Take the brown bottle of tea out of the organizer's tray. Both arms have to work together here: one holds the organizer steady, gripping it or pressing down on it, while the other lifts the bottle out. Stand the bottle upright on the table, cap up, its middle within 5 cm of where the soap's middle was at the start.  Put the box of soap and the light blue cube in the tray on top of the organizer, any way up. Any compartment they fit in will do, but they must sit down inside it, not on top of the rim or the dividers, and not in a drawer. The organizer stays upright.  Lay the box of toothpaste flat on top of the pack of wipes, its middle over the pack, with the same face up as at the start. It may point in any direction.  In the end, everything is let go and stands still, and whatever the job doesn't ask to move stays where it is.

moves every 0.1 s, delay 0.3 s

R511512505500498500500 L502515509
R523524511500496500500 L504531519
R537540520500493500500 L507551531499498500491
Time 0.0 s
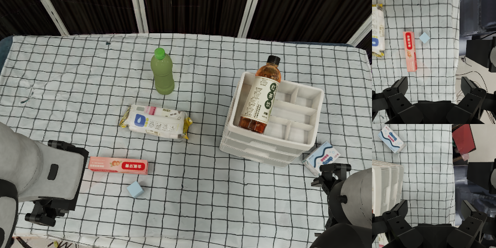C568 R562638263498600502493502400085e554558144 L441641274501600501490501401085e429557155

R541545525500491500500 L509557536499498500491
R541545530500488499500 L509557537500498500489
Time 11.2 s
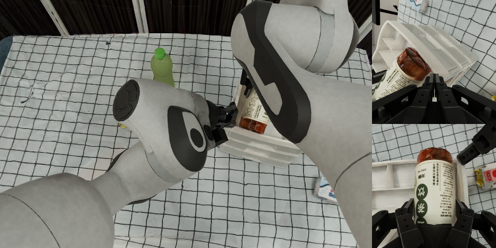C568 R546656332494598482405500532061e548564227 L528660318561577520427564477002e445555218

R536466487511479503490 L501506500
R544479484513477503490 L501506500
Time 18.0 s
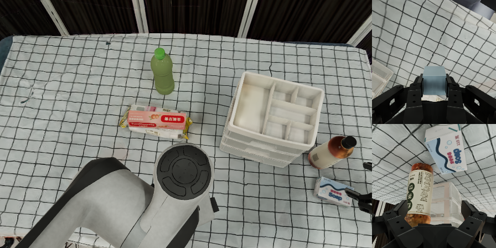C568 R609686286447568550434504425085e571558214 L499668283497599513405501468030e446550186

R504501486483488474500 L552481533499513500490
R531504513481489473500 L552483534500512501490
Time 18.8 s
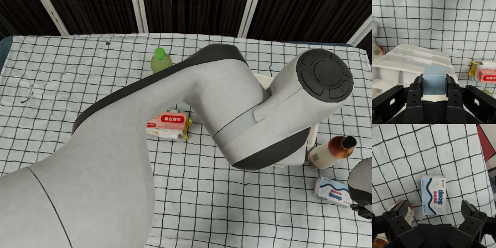C568 R614692280498600502464501407085e566553205 L544650308502599514400501507030e449561229

R499498498 L533494529500507501490
R500501497 L516495516500503501490
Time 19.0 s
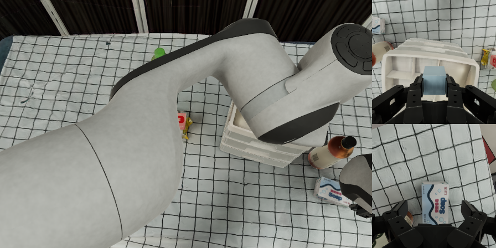C568 R616695280500600500465501406085e565555211 L555649316503599514402501518030e455569239

R501501498 L504497507
R501500498 L496499502
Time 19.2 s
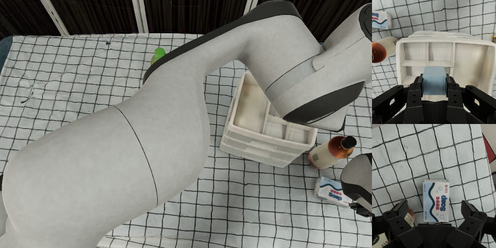C568 R615694281500600501465501406085e565555210 L562648321504599513403501523030e461576245

L496499502
hold
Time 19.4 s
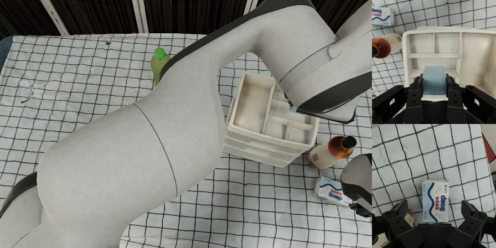C568 R615695280500600501465501406085e565555210 L567647325504599513404500526030e466582247

hold
hold
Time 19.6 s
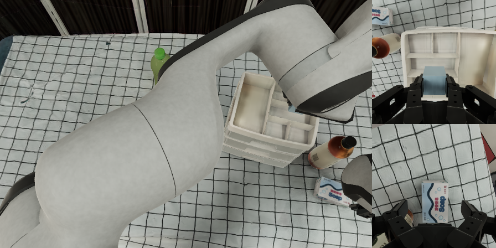C568 R616695280500600501465500406085e565555210 L566647325504599513404500526030e466582247

hold
hold
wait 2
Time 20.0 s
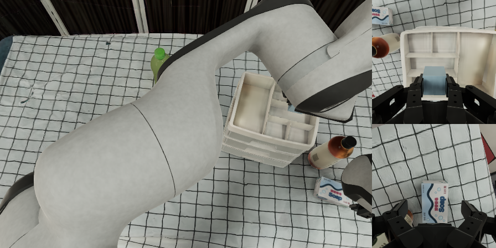C568 R616695280500600500465500406085e565555210 L566647325504599513403500526030e466582247

hold
R499518500 L500513500
R499535499 L500526500
R500544500500500499488 L500537500
R501537502500500499488 L500537502
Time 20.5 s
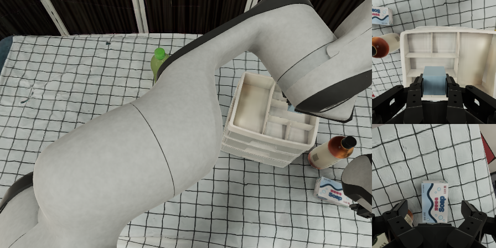C568 R615695280499600500465500406085e565555211 L566647325503599513403500526030e466582247

R500515504501500500460 L500525501
R502504502501500501460 L500517501
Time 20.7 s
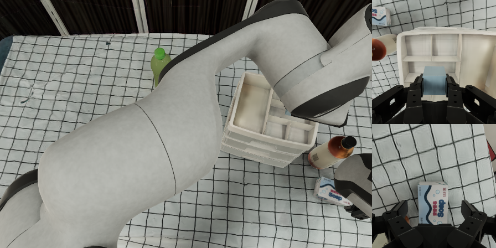C568 R615703279500600500465500406083e564558217 L566654325503599513403500526030e465583248

R501499501501500500460 L500507501
R500500500500500500460 L500503501
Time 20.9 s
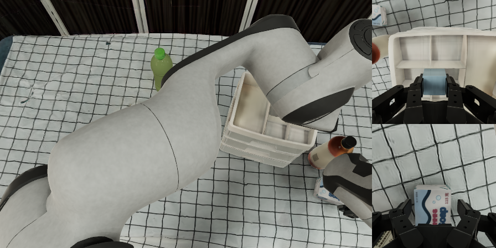C568 R615709280500600499465500406072e564561223 L566661325504599513403500526030e465584249

R499502500500500500460
R499503500500500500460
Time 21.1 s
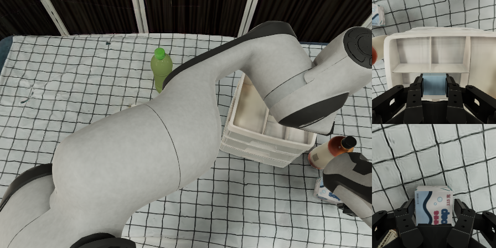C568 R615710280500600500465500406059e564562223 L566663325504599513403500526030e465584249

R499503500500500500460
R499503500500500500460
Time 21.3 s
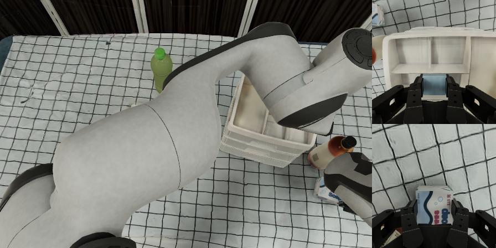C568 R615709280500600500465500406050e564561223 L566664325504599513403500526030e465584250

R499503500
R499502500
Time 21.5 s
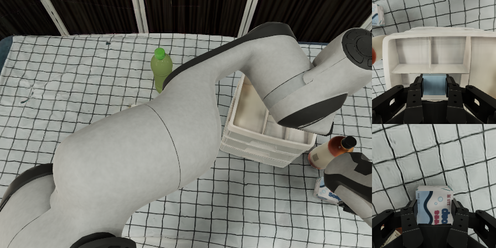C568 R615709280500600500465500406050e565561223 L566664325504599513403500526030e465584250

R499502500
R499503500
R499503500
R499502500
R499502500
R500486500 L500500500500500500517
R500470499 L500499500500500500517
R502447498500508500490 L500499500500500500517
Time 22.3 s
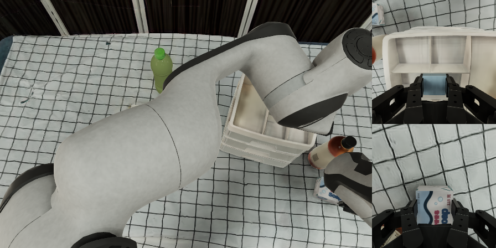C568 R615709280500600500465500406050e564561223 L566664325504599513403500526030e465584250

R504437495500516501490 L500498500500500500510
R508436493500522500490 L500484500
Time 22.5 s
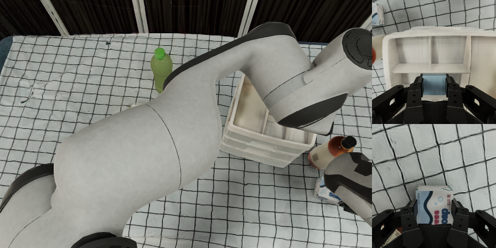C568 R616707280501600500465500406050e564560220 L566664325504599513403500526034e465584250

R509438493500525500490 L500468500
R508439494499527500490 L492450497
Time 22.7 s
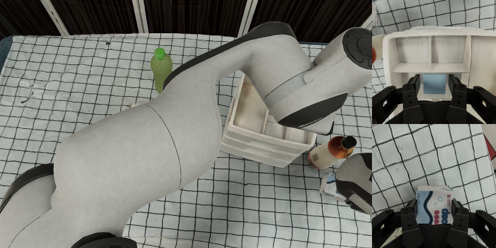C568 R616695280500600501457501410050e565555210 L566664325504599513403500526047e465584249

R506438495499528500490 L484445495499501501500
R492442504499529499490 L465457492497501501500
